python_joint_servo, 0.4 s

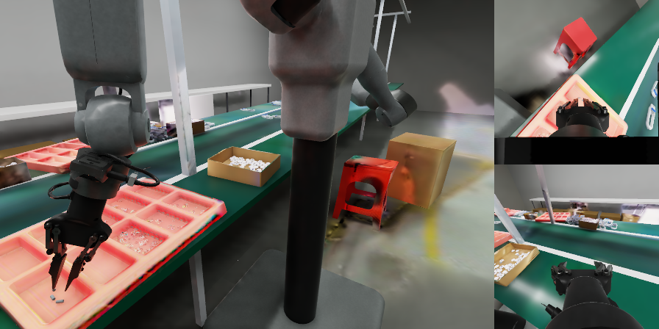R joints 84 -75 -86 116 4 -30 -78, 297 -453 160, 76 30 -58, 36 -93 -1, 89. L joints 95 33 18 -111 113 -8 19, 188 643 44, 17 41 -90, 66 63 41, 18. Camera -252 745 379, 51 -78 -36, -84 -55 -1
right.servo_j([1.462, -1.302, -1.501, 2.031, 0.062, -0.527, -1.368])
right.gripper.move(0.089)
left.servo_j([1.666, 0.576, 0.322, -1.929, 1.981, -0.147, 0.333])
left.gripper.move(0.018)

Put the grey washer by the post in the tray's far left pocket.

left.servo_j([1.560, 0.684, 0.328, -2.107, 1.822, -0.191, 0.339])
left.gripper.move(0.019)
